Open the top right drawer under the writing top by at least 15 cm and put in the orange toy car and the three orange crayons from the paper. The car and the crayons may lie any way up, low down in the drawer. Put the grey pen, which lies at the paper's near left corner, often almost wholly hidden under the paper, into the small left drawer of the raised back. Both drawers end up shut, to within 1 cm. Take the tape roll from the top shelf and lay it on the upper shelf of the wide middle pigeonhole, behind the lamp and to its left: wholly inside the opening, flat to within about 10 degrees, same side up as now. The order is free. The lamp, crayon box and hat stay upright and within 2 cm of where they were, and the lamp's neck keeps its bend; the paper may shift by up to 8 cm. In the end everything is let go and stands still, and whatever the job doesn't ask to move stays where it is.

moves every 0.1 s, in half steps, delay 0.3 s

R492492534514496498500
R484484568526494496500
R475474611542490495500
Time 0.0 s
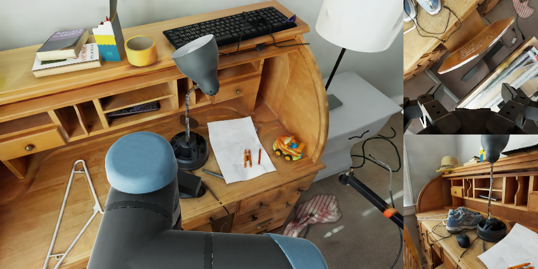C550 R483634288498600500594502465085

R473470629549488495500
R468468641554486493500
R468470639554486493500
R467472637554486493500
R467472637553484493500
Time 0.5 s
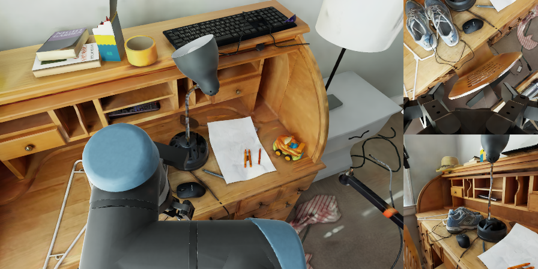C550 R479628309501596528596507473085

R467474637552484491500
R467474637552486491500
R467474637554486491500
R467474637553486493500
R467470637554486493500
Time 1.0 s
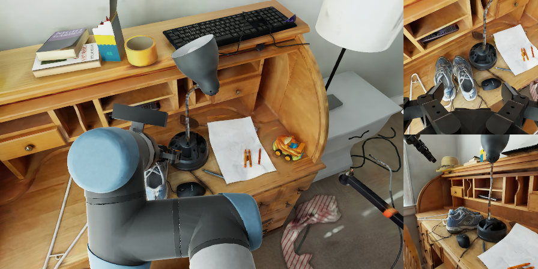C550 R471620341500575566599510488085

R467470637553486493500
R465468638554486491500
R465468638552486491500
R471474617546488493500
R476480594536490495500
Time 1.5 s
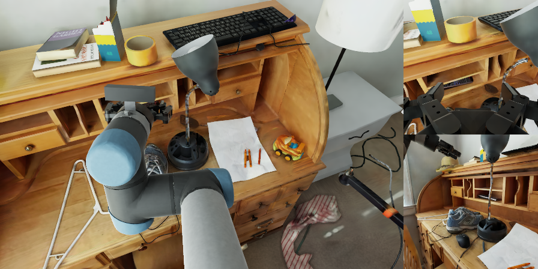C550 R464612373495540592600506502085

R489492550520494496500
R495500523508498498500
R503506501
R501506502
R500506500
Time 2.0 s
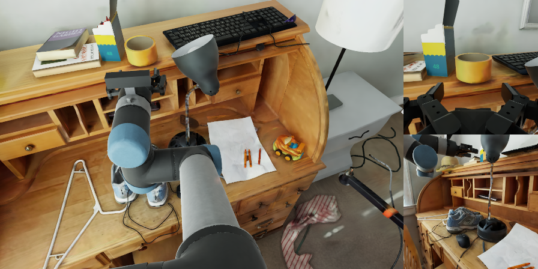C550 R459606394489512599599500511085

R500506500
R500504500
R500504500
R500504500
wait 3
R497502535
R496500571
R492500599
R493500601498500501500
R493502580
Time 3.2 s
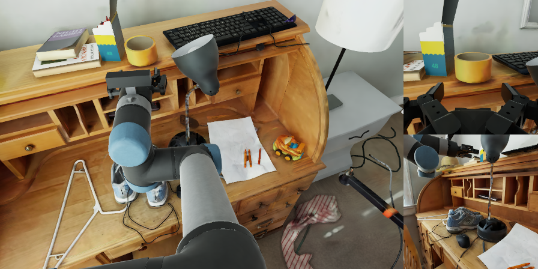C550 R459607397489512599599500511085

R496500558
R497498537
R498496532
R498496520
R499496509
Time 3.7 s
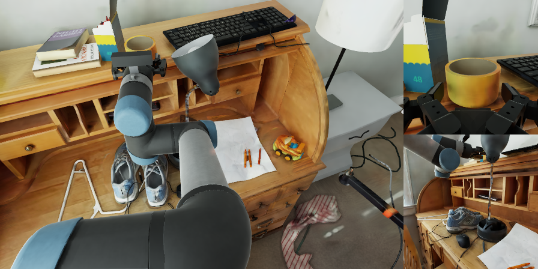C550 R457607415489513599599500511085

R501496502
R501496502
R501496502
R501494502
hold
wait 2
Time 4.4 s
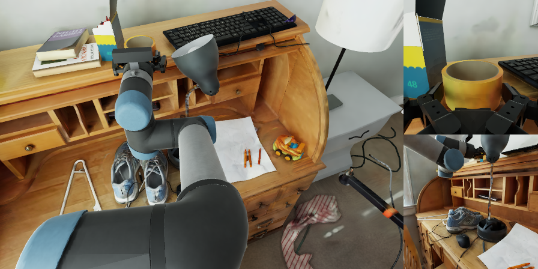C550 R457607418489513599599500511085

hold
R500498500500500500460
R500500500500500500460
R500500500500500500460
R500500500501500502460
R500500500500500500460
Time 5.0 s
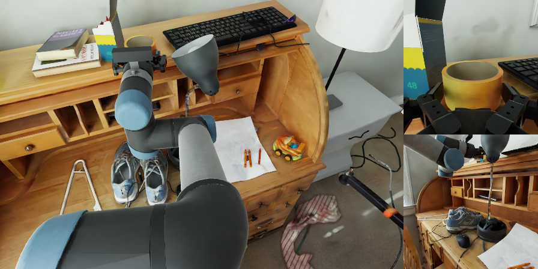C550 R457607419489513599599500511084

R500500500500500500460
hold
hold
hold
hold
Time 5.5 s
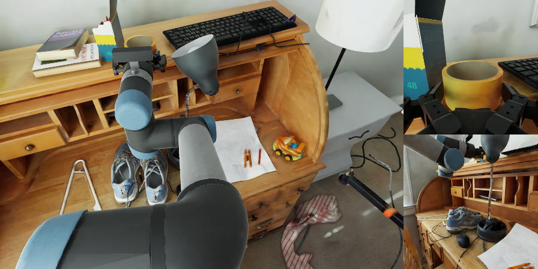C550 R457607419489513599599500511083

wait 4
R503486478
R505474458
R509476417
R511488393
R514498369
R514500363
R506522382502496499490
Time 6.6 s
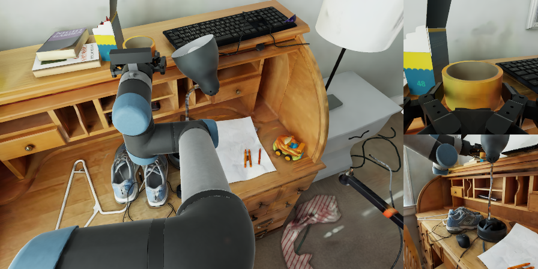C550 R458604409489513599599500511083

R497544408502492499490
R483586447500484500490
R474612466498480501490
R465636488500476500490
R463642497500476500490
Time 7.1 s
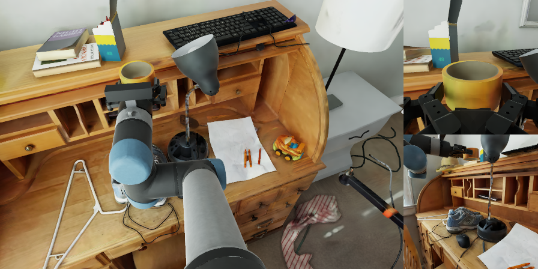C550 R459609384486512598599500514083

R459634528500478500490
R455620555498480501490
R457586575500486500490
R463560573499490498490
R479526545
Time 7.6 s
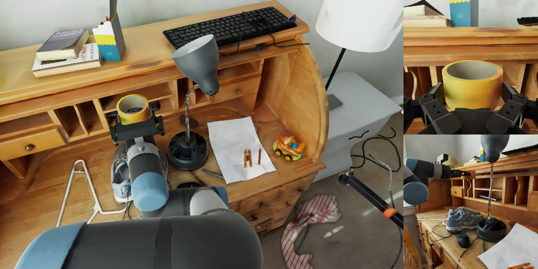C550 R451638384469512594595500531083

R489512518
R497502499
hold
hold
hold
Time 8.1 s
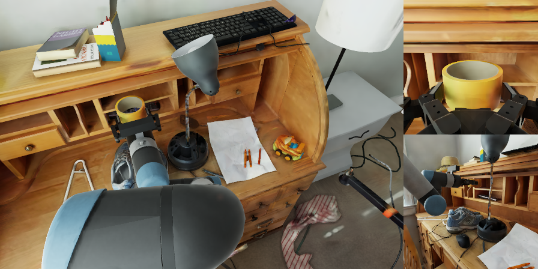C550 R446647395464513592593500536083

R492506528
R486510555
R481510576
R479508576
R476506575
R474506576
R476506573
R475506571
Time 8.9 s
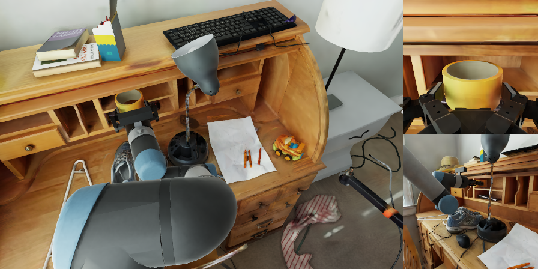C550 R442649408464513592593500536083

R481508557
R483508545
R488510533
R489510531
R494508519
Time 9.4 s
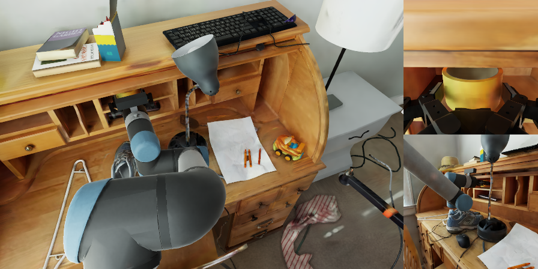C550 R437650423464513592593500536083

R497504509
R499502503499500503514
R499502504
R499502504
hold
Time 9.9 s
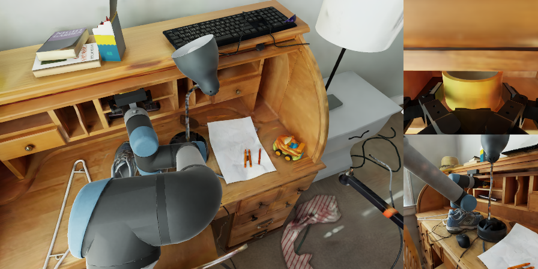C550 R435651428464513592593500536083

hold
hold
hold
R510498474
R521496447
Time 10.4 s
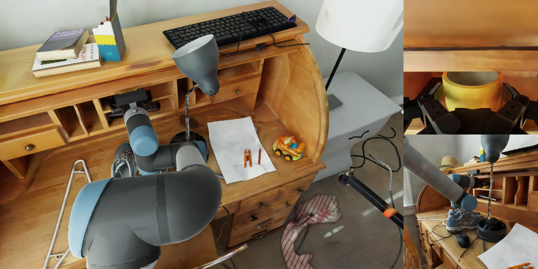C550 R435651428464513592593501537085

R533490407
R538484391
R527482384497504505500
R513484391492508509500
R480492414482514521492
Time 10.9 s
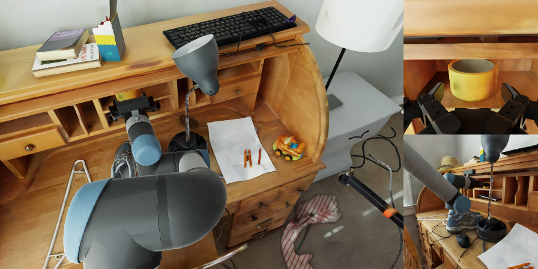C550 R439651418464514592593501537085

R459500431476518529492
R436504447470522537486
R431506449467524540493
R426508448465526541487
R426508448465526541493
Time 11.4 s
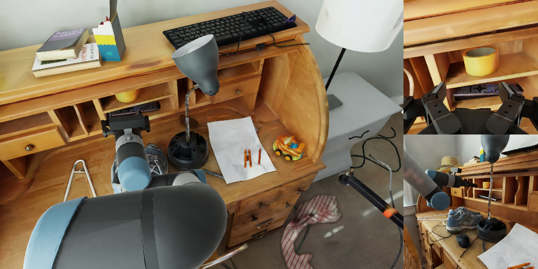C550 R436651398470520593595518527077

R428508446465526541487
R426508446465524541493
R419508451465524541487
R411506453467524540493
R397504456466526543487
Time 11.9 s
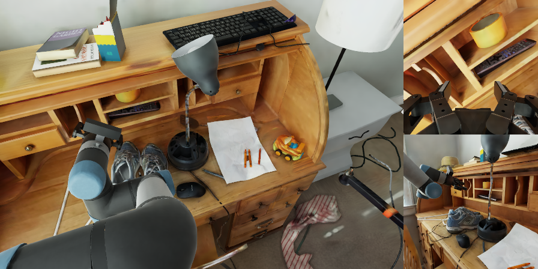C550 R420654386479538590586551498061

R387504457467526542493
R373506459466526543487
R366510462467526540493
R360512464465526541487
R358514464465524541493
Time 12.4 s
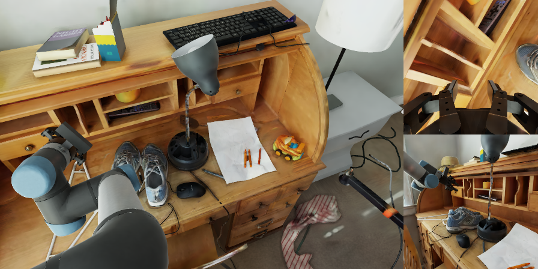C550 R398657376481556581562570466045

R378512468469520535490
R399510474476518529500
R447504486488510514500
R477502493496504508500
hold
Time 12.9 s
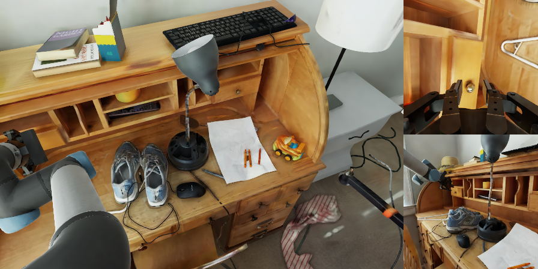C550 R368660369476569568531572438030

hold
hold
hold
R492518515
R485534532
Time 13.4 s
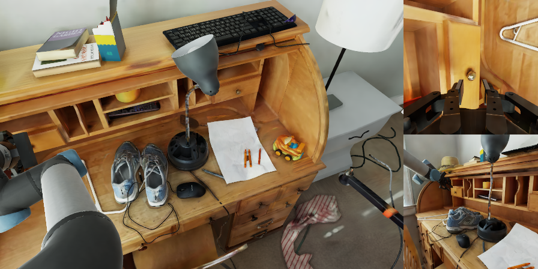C550 R363661367474570566525571434028

R483538539
R487528532497500499500
R491522524
R493520523
R497512516
R499504509
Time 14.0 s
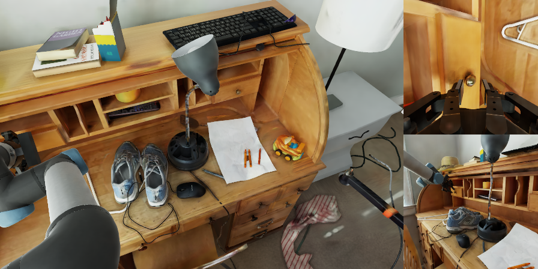C550 R360667373475571566526570434028

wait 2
R504498492
R509498482
R517498461
R522498446
R528498430
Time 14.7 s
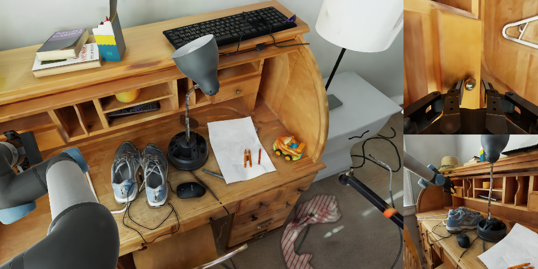C550 R360669374475571565526570433028

R531498422
R530498423
R528498430
R521498447
R516498459
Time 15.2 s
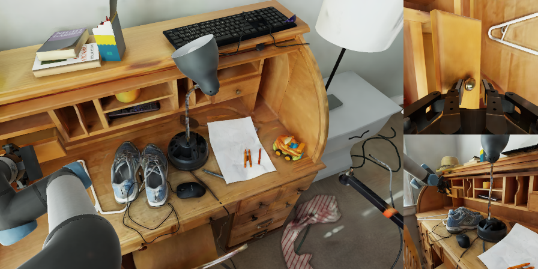C550 R365669361475571565526570434028

R508498479
R503498491
hold
hold
hold
